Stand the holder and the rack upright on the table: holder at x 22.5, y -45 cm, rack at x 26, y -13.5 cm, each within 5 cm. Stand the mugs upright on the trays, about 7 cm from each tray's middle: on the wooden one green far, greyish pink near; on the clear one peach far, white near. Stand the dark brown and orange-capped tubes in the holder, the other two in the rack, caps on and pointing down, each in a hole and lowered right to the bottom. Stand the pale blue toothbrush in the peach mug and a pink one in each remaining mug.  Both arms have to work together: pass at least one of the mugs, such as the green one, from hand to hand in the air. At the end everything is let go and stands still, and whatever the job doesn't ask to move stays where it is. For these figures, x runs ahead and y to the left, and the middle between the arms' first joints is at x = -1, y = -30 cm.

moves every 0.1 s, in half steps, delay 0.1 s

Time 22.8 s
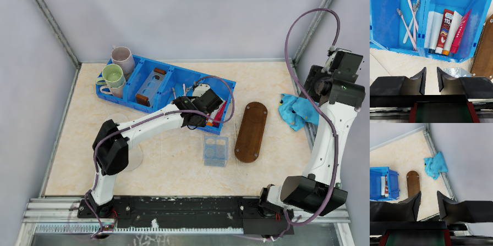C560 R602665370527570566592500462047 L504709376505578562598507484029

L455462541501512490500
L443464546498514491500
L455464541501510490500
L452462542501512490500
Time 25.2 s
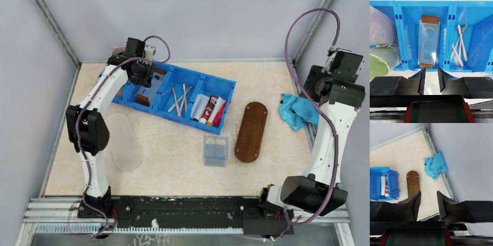C560 R602665370527570566592500462047 L453702415515584553595503468033

L492498521502508494500
L496494522502508492500
L496494520502508492500
L497498518502506492500
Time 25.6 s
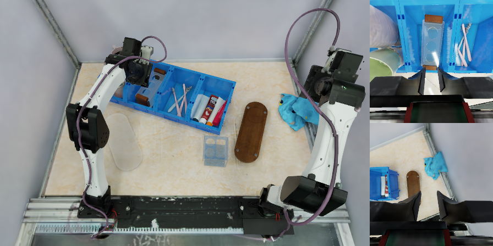C560 R602665370527570566592500462047 L450704417516584552594503467033

L496500515500506494500
L500498513502506494500
L504494509502506494500
L507492506502504492500
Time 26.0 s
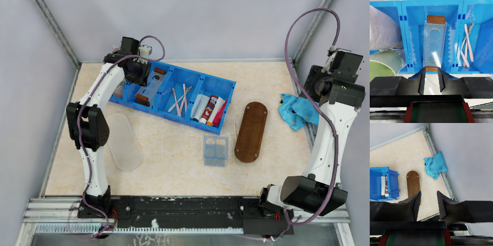C560 R602665370527570566592500462047 L449705419516584551594503466033

L507492506502504492500
L507492506502504492500
L507492506502502492500
L507492506502502494500
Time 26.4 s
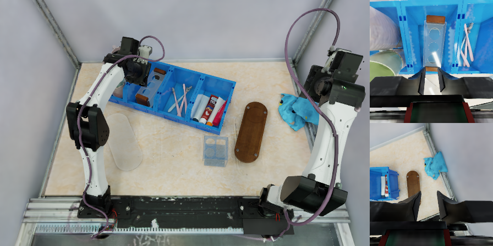C560 R602665370527570566592500462047 L449705419517584551594502465033

L507492506
L505492506
L503496503
hold
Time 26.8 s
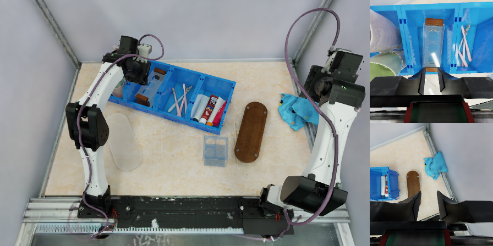C560 R602665370527570566592500462047 L449704419519583552593500464033

hold
hold
hold
hold
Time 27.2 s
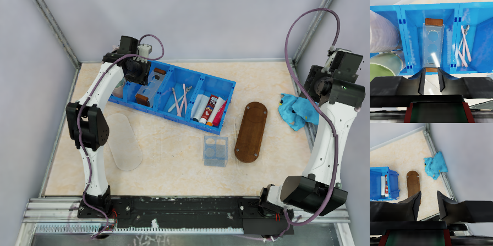C560 R602665370527570566592500462047 L450704419520584551593500464033

hold
L500518521505498506500
L504538545509498513500
L504554566515498519500
L506564579520498525500
L504544564519498522500
L507532554520500518500
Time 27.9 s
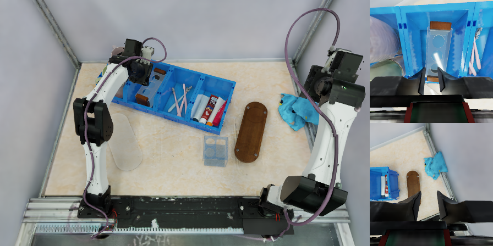C560 R602665370527570566592500462047 L449714427514584553594507466033

L505522545519500514500
L504512537518500511500
L501524525512500510500
L500534515508500509500
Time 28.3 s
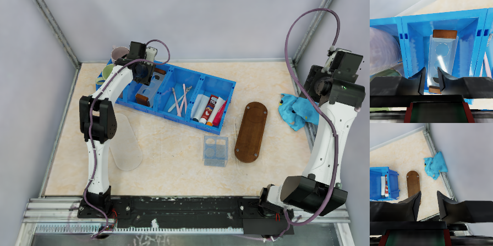C560 R602665370527570566592500462047 L449718433510580559593513466033

L500540508504500507500
L499544504502500507500
L499540504500500506500
L499536504500500506500
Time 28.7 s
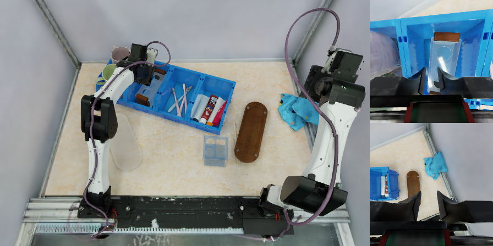C560 R602665370527570566592500462047 L449721435509579560593514466033

L499532502500500506500
L500532500500502506500
L499530502500502506500
L500530500500500506500
